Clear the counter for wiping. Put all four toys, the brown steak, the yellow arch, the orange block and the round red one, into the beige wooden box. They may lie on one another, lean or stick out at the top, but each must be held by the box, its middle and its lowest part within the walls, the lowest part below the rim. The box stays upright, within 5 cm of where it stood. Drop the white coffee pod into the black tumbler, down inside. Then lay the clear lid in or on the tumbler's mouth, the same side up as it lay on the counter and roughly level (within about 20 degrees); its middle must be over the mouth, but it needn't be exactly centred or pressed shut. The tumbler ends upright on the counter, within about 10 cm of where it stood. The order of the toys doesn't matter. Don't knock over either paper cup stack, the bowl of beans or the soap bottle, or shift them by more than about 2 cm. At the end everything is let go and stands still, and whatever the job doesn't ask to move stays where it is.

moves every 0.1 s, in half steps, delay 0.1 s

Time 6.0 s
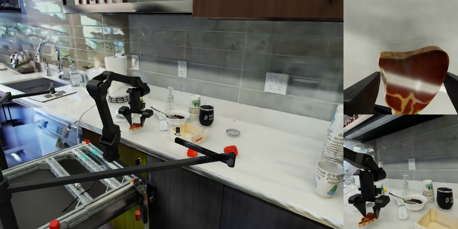C522 R454646561501600501594499466062

hold
R507498503500502500500
R522490506500510500500
R545480512500522500500
R569470517502530499500
R591466513500540500500
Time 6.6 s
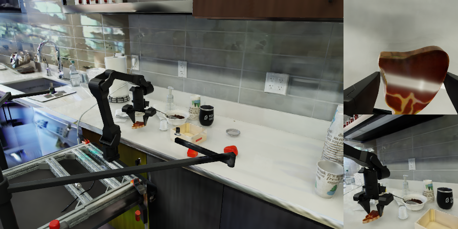C522 R460644562501600500590499457062

R610464505500546500500
R623468493500552500500
R635470479500556500500
R639476461500556500500
R635482444502556499500
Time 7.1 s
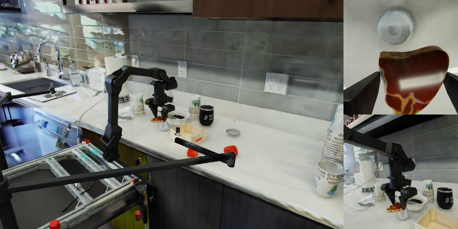C522 R490636561501600500564499423062

R628488432502554499500
R615494424501550502500
R599498421501544502500
R576500428500536500500
R553502444500526500500
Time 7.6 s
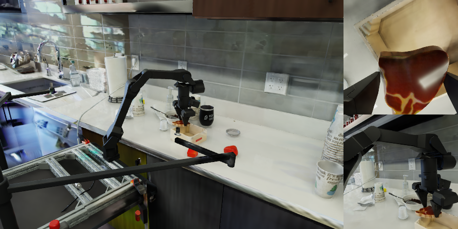C522 R519635543501600499526499403062

R530502466500516500500
R513502488500508500500
hold
hold
hold
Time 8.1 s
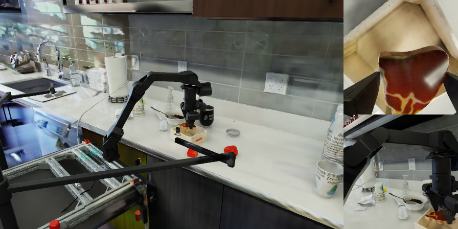C522 R524636538501600499516499401062

hold
R500512500
R500522500
R500532500
R501528502
R501524502
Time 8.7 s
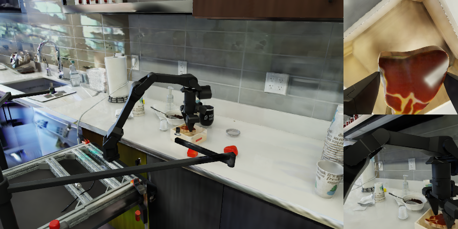C522 R524640538501600499516499401062

R501522502
R500520500
R500518500
R501516502
R501514502
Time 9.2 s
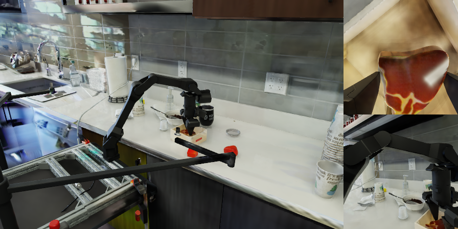C522 R524645538501600499516499401062

R500514500
R499514498
R500512500
R498512501
R500510500
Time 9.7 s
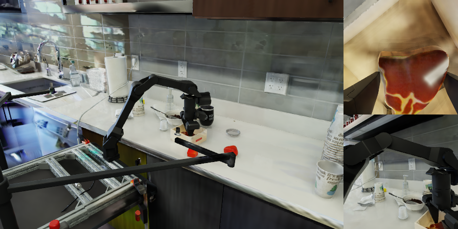C522 R524648538501600499516499401062

R500510500
R501508502
R500508500
R500510500
R500510500
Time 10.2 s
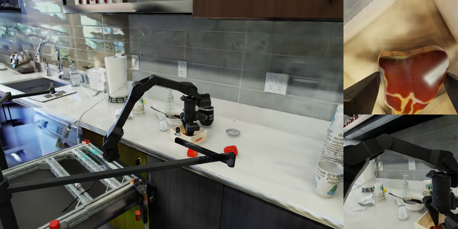C522 R524650538501600499516499401062

R500510500
R500510500
R498510501
R498508501
R500504500
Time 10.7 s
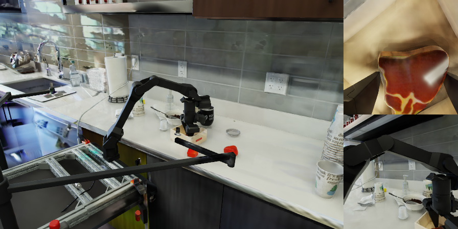C522 R524653538501600499516499401062

hold
hold
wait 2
R498502501500500500514
R498502501500500500511
R499500498500500500506
